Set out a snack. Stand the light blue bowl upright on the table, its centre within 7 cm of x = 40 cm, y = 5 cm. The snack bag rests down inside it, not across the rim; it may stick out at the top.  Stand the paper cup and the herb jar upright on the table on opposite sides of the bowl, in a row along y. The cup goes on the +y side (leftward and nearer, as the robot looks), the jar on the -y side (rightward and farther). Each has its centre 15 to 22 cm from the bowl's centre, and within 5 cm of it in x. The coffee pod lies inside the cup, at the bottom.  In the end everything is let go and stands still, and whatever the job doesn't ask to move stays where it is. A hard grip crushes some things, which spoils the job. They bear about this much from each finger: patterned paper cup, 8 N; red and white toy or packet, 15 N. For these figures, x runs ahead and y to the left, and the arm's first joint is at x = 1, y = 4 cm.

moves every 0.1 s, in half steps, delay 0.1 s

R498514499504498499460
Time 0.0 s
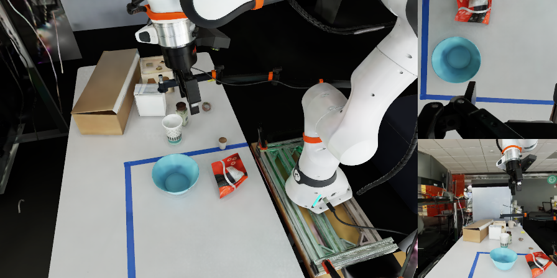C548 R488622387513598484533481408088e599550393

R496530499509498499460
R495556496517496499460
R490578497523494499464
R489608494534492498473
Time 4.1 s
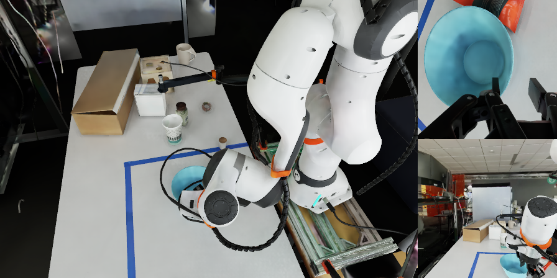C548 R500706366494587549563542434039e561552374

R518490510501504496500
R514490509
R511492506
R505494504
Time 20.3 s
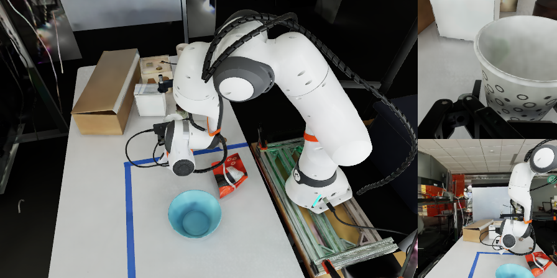C548 R461718463481542589598499522076e518581386

R501496498
R501480498
R501466498
R501452498
R503440497
R508434494
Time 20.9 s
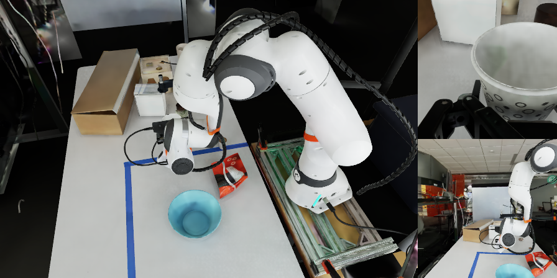C548 R460716463480542589598501522076e519580387

R515432492
R520448490
R523464488
R523478488
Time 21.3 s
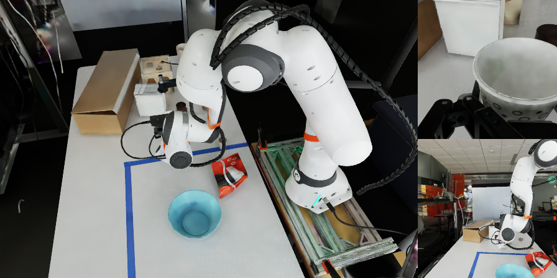C548 R458709464479542589598502522076e522576387

R520486490
R518488491
R513488492
R509488492
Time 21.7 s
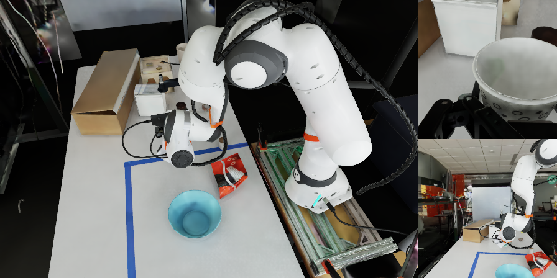C548 R460708463480542588597500522076e524574387

R506492494
R503496497
hold
hold
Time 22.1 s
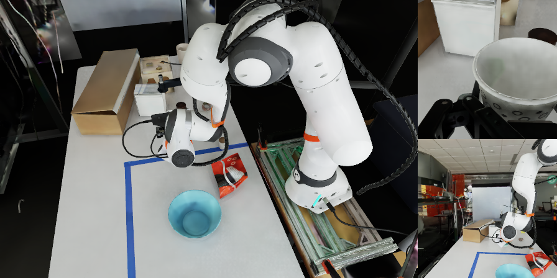C548 R461706462480543588597499522076e525572387

R499502504
hold
hold
hold
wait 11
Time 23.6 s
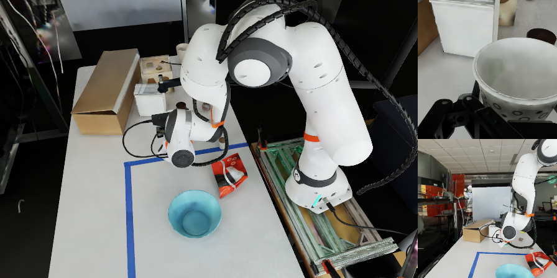C548 R461706462481542589598499522076e525573386

hold
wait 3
R502494482500498500500
R503488465500496500500
R506478435500490500500
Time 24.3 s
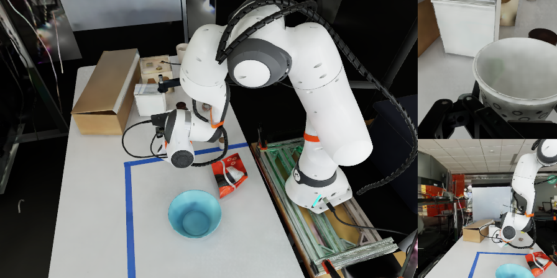C548 R461706462480542589597499522076e525573386

R512468411500486500500
R520456385500482500500
R525444367499480502500
R530438359497478501500
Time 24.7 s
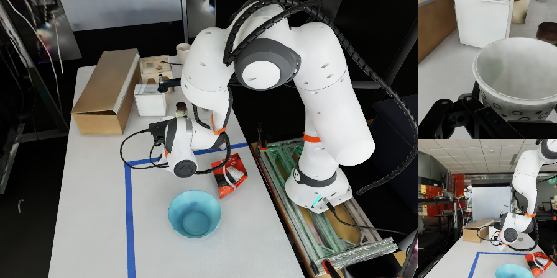C548 R459705449474541587596498529076e527570382

R534434355497474501500
R537432357497472501500
R541432360498472499500
R540434362498470499500
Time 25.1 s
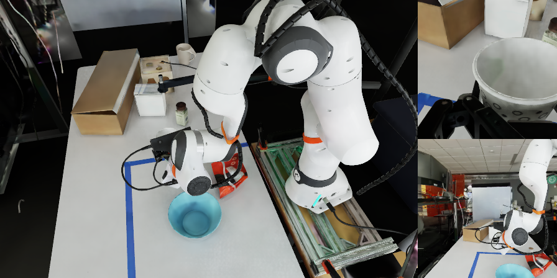C548 R460699426462542583591500542076e536563376

R540436362501470498500
R540440362501468498500
R540442362501466498500
R541446364501464498500
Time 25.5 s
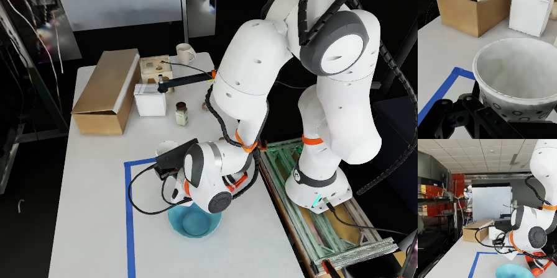C548 R463692404450542576583500555076e547558373

R541448366500464500500
R543452367502462501500
R543456365502462501500
R545462365502460501500
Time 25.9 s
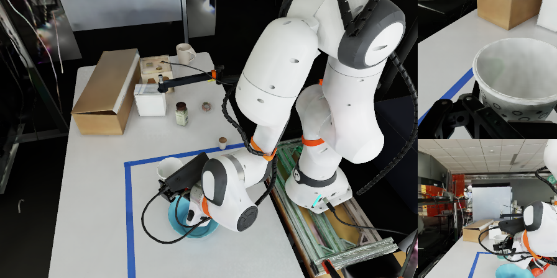C548 R466687381437542565571500570076e556554371

R547468366502460501500
R551474367502458501500
R552480370503458499500
R556490371502456501500
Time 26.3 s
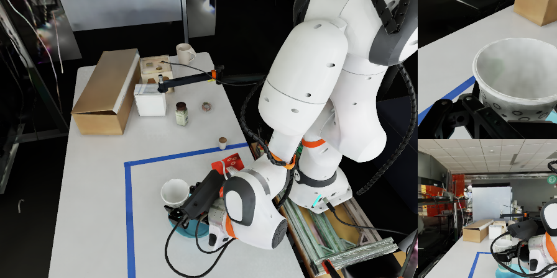C548 R472685358425543550555500583076e562553368

R556498371502454501500
R561514375502450501500
R564528378501448503500
R567550389499448502500
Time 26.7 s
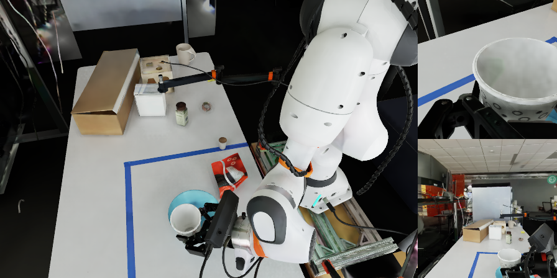C548 R480686337416543532535499594076e565553365

R568568398499450502500
R557582420499458502500
R546592435497466501500
R528596459497478501500
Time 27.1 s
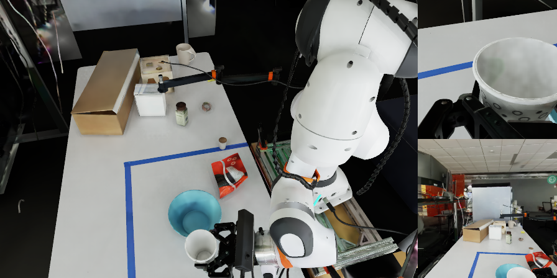C548 R490695322410542512512498599076e562556357

R514598471496486499500
R505586478496492499500
R500574481496494499500
R499558485
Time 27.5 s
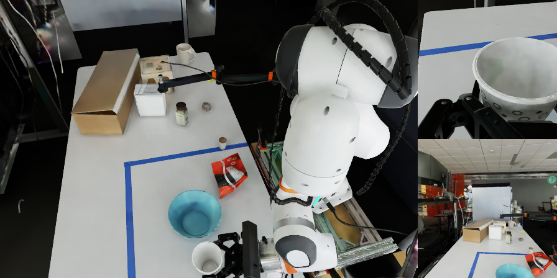C548 R493707319409542507506498600076e553563347

R498546487
R497540489
R497538489
R497528491
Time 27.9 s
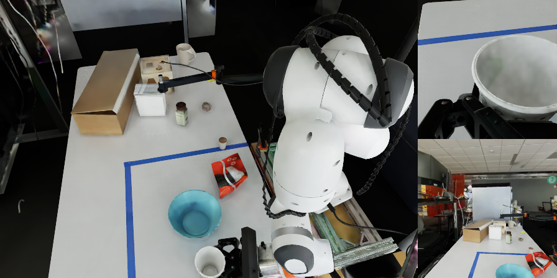C548 R493714319409542507506497600076e548569342

R497518491
R497510491496496501512
R497504491496496501512
R499502491496496501509
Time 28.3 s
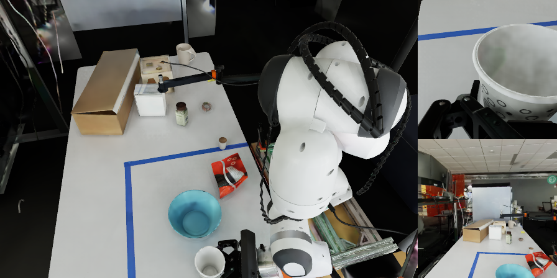C548 R493716318409542507506497600087e547571340

R498502493496496499500
R499502496
hold
R503504499
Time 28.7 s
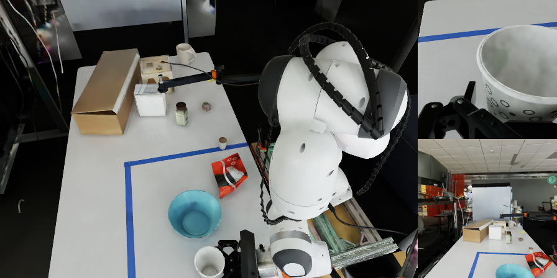C548 R492716317409541505505499600088e547571340

R504504501
R504502501
R504502501
hold
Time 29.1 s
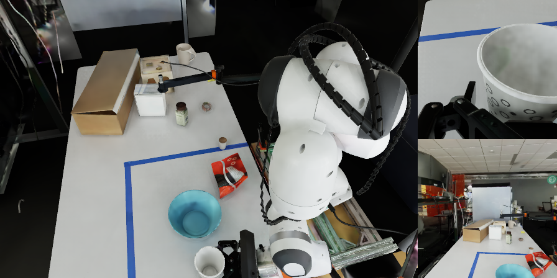C548 R492717317409542504504499600088e547571340

hold
hold
hold
hold
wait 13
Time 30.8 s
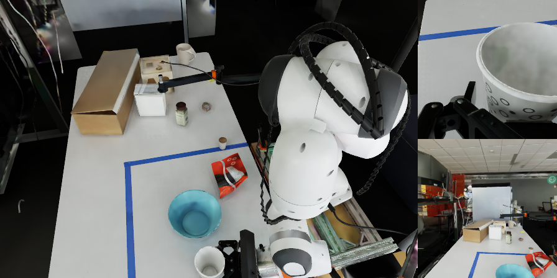C548 R493717317410542504504499600088e547571340

hold
R517496499
R532492500
R564484497
R589476497
R598470502499504504500
R596464510498508506500
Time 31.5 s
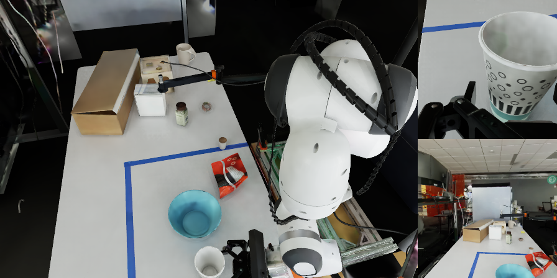C548 R501716317410544504504498600088e550570340

R581462536499520508500
R568460557501530509500
R551460592503546511500
R541458616505558512500
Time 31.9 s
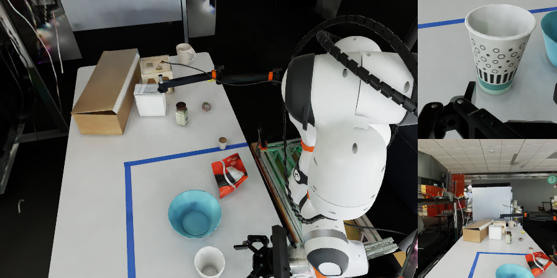C548 R514712323411543514515498599088e557567339

R518458640506568513500
R503456656506574513500
R477458663507574511500
R459458669508576509500
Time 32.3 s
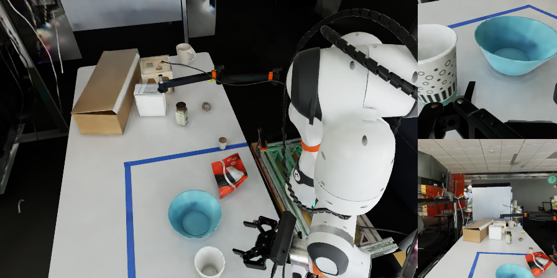C548 R518707343419539544546497589088e558565342

R443462671508572507500
R439466672509570505500
R438474667508566501500
R441482664507562498500
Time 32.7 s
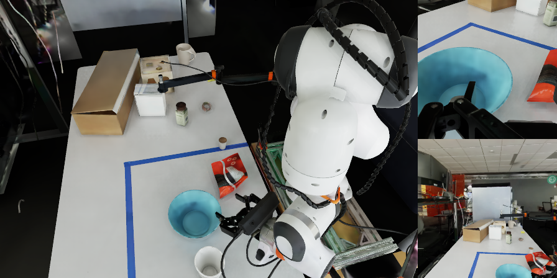C548 R509702369438533571574498567088e553563349

R439490659504558495500
R432494653502554494500
R427502651499548496500
R424506652499546496500
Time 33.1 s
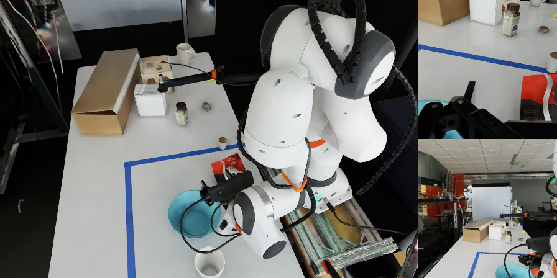C548 R501700395462532587591497541088e546562359

R424512654499542496500
R423520656499538496500
R425530657499534496500
R426538659499530496500
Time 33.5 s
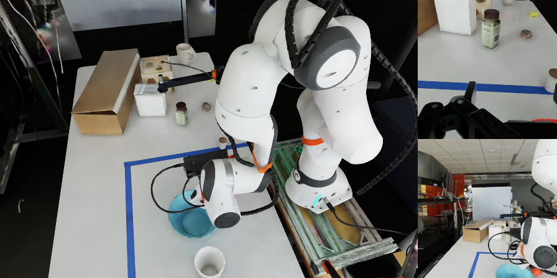C548 R491699418482535592598498520088e540562369

R426544661501526496500
R426548661501524496500
R425552663501522496500
R425554663501520496500
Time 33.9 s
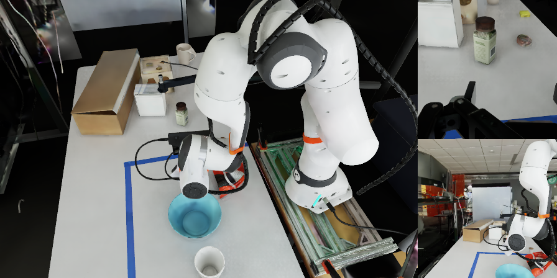C548 R482702441495537593600499506088e532567377

R431554650501514496500
R437554637501512498500
R449548608503508497500
R459542583503504497500
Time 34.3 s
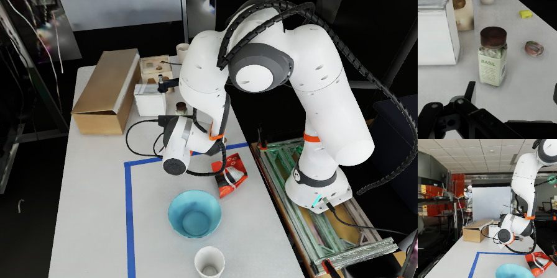C548 R474706463503538592600501497088e524574384

R470536549
R481530527504500495500
R486524517504498495500
R492520512502498494500
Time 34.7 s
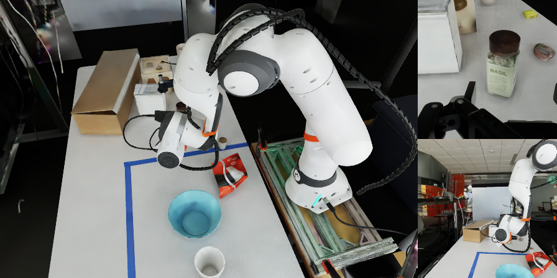C548 R470709469504538592600502495088e520578386

R494518513502498494500
R494518513502500494500
R496518511
R497514510
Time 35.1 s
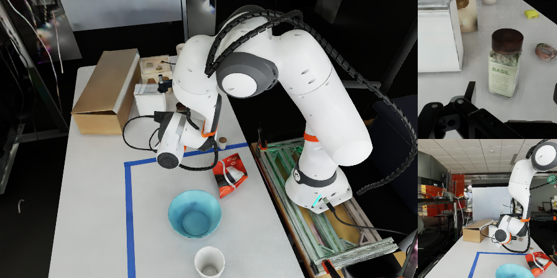C548 R469710470504538592600501496088e519579387

R498508506
hold
hold
R501496496
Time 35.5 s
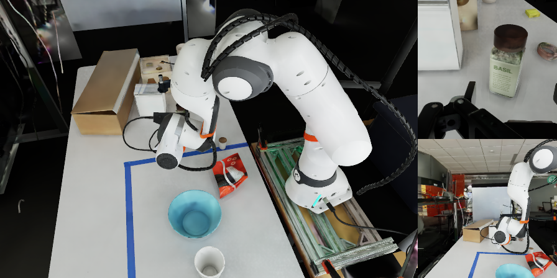C548 R469712471504538593600499496088e517582387

R503494497
R505494497
R504494499
R504494499
R504494499
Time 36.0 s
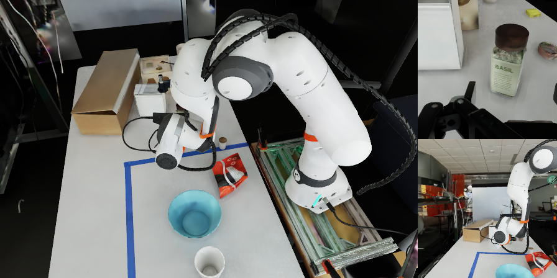C548 R468712471504538593600499496088e517582387

R505496497
R505496497
R505496497
R505496497
R505498497
R505498497
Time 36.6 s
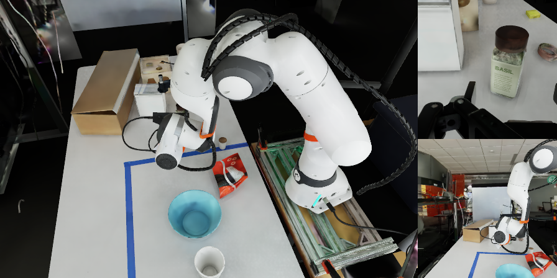C548 R468712471504537593600499496088e518581387

R505500497
R504500499
hold
hold
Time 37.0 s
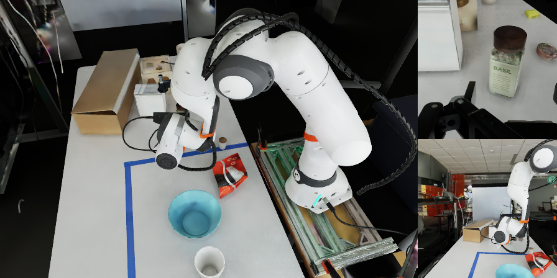C548 R469711471505537593600499495088e518581388

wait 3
R499510529
R499518556
R496528578
R490538591
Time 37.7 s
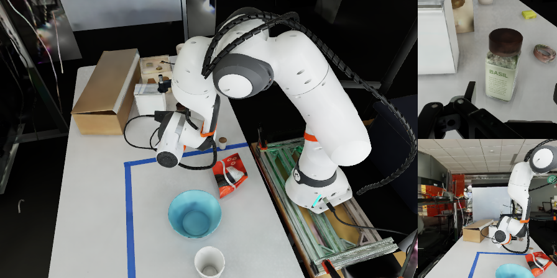C548 R471711474506537593600499493088e518581389

R482542582500494500500
R478544569500492500500
R475540551500492500500
R475536540501492503500
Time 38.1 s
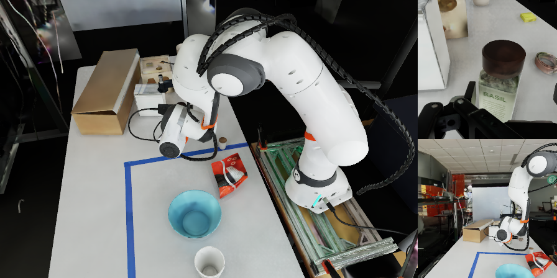C548 R473714485508537592600499492088e516584394

R472530529501492503500
R474526521501492503500
R474522515499492502500
R477522512499492504500
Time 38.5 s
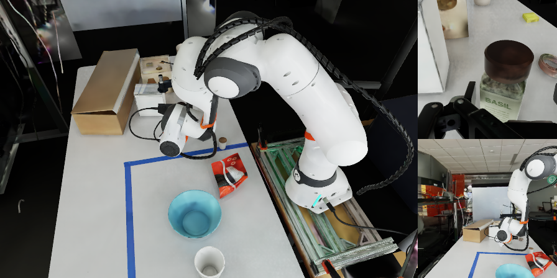C548 R472715488508537593600498492088e515587395

R477520512499494504460
R479518512499494502460
R484516512501494503460
R487514506501496503460
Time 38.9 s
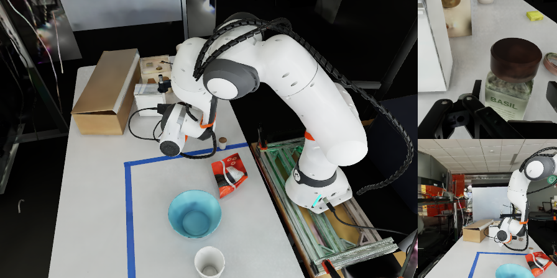C548 R470717488506538592600498494071e514588395

R493508502501498503460
R496502499500500500460
R499502496500500500460
R500502494500500500460
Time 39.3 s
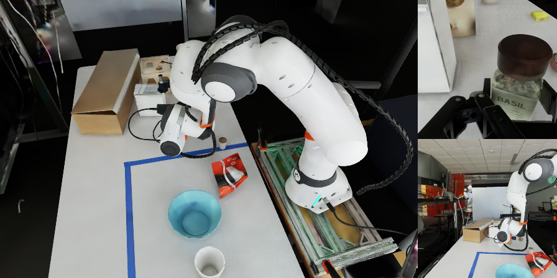C548 R469718490504537593600499495056e513589395

R502502494500500500460
R502502494
R502502494
R502502494
R502502494
R503502497
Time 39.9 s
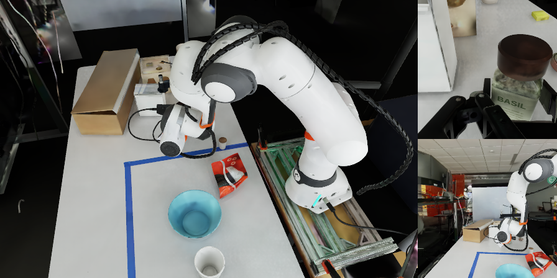C548 R469718490504537593600499496056e513589395

R503502497
R505502497
R505502497
R505502497
R505502497
R505502497
R505502497
R505486497
R505468497
R507454485500506500490
R510440474500510500490
R516436450500522500490
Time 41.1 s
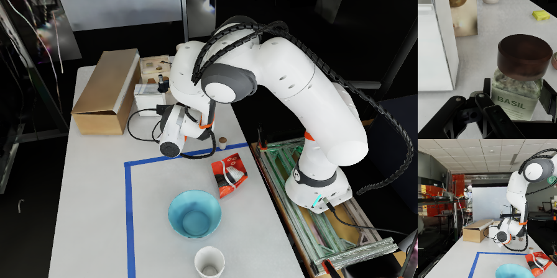C548 R468717488504537593600500495056e513589394

R522434431501530496490
R528438400502542494490
R533446376500550494490
R537450358501560492490
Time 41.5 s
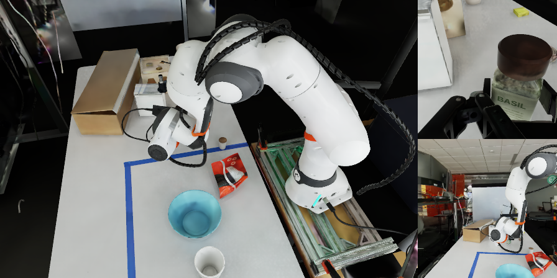C548 R470714477518538591598502479056e514586390

R535450352501566492490
R534450347499574491490
R531454344498578493490
R528462345496582492490
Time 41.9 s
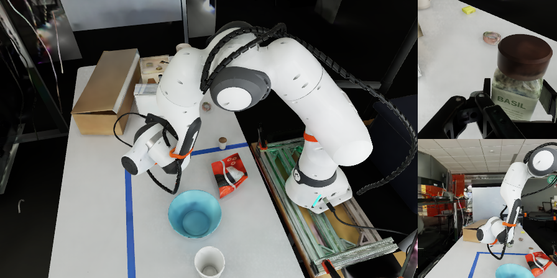C548 R476709453547538579585503448056e514587383

R526470345496582492490
R521478347496584492490
R516484350498584493490
R509492366498574493490
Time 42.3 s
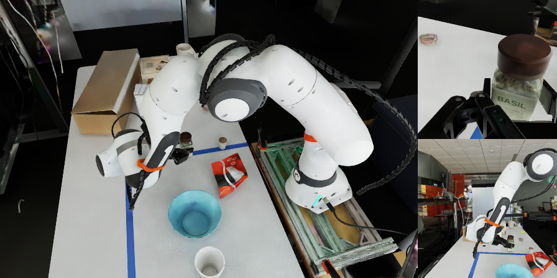C548 R482706428575539553557502418056e511592380

R504498384497564495490
R500510414495550494490
R499518439495538494490
R497524463495526494490
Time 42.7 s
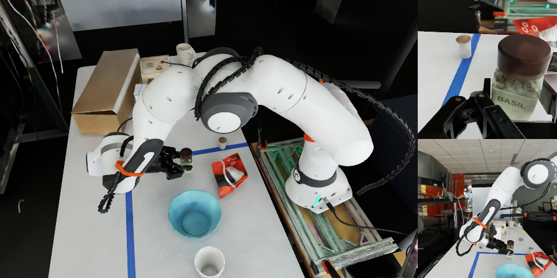C548 R484709411587539529531502405056e507600380

R498528479494518494490
R498522487494512494490
R497516489494510494490
R495510490495508496490
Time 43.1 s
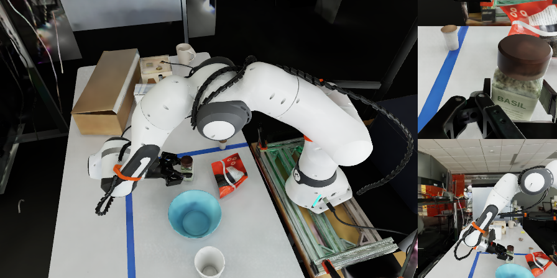C548 R484716409589538524525502403056e505607381

R495508490495508496490
R493508489494508500490
R493508489494508500490
R493508489494506500490
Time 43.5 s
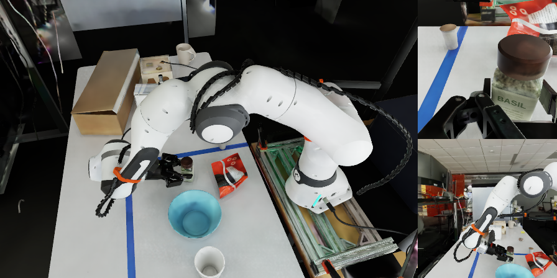C548 R484717409590536524524502403056e504609381

R493508489494506500490
R495508490493506502490
R495508490493506502490
R495508490493506502527
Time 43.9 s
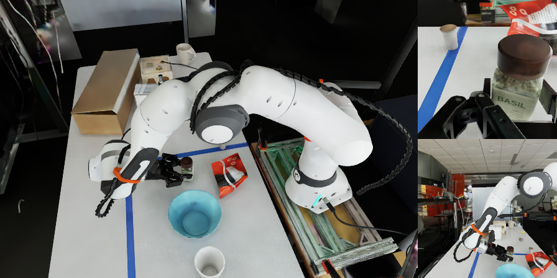C548 R484717409590536524524502403056e504610381

R495508490493506502527
R495508490493506502527
R495502490494508500521
R494494492494506500512
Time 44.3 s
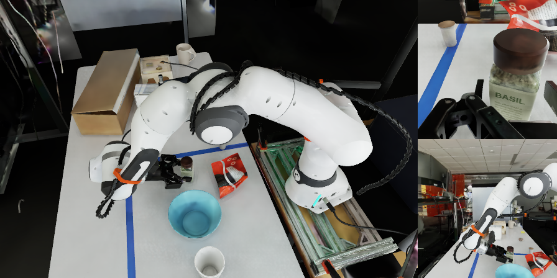C548 R484719408590536523524502403075e504610381

R495490496496506501500
R499488497
R503488499
R505488497
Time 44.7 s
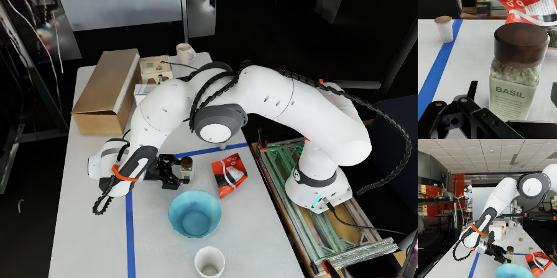C548 R483720408590538519521500402083e504611383

R505490497
R503492497
R503494499
R502494501
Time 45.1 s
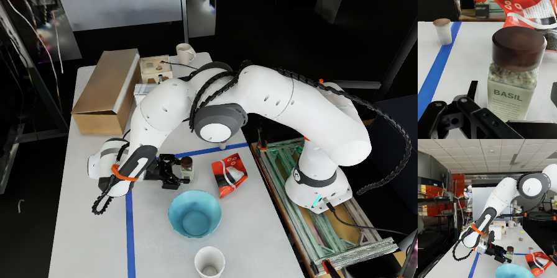C548 R483719407591537519521500402083e504611383

R502496501
R502496501
hold
hold
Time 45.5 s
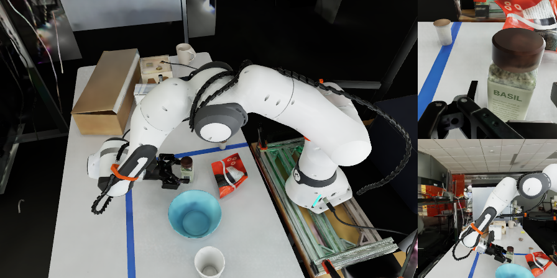C548 R483718407591537519521500402083e504611383

R504500501
R504500501
R504500501
hold
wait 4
